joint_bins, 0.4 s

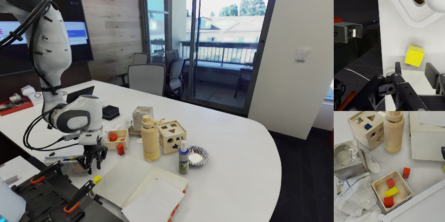R joints 8 32 -1 -153 16 174 85, 317 31 88, -20 2 -98, 98 -7 -20, 42. Camera 16 -546 658, 77 46 -45, 50 -86 -2

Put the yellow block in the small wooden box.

123 150 133 139 129 140 126 168
